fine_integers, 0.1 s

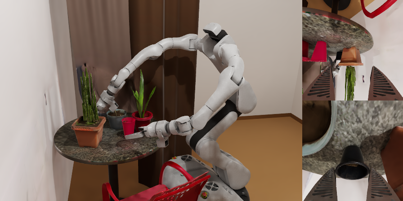R 781 -239 87, 54 -24 -81, 42 91 1, 101. L 616 220 171, 55 -75 -36, 80 59 0, 112. Camera 1030 1619 895, -33 -88 -34, -94 35 0
78058,-23857,8675,5404,24639,-1657,10095,61592,22014,17118,8963,17777,-6154,11151

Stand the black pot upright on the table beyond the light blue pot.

78085,-23831,8663,5371,24639,-1664,9622,61582,21999,17111,8968,17794,-6157,11246
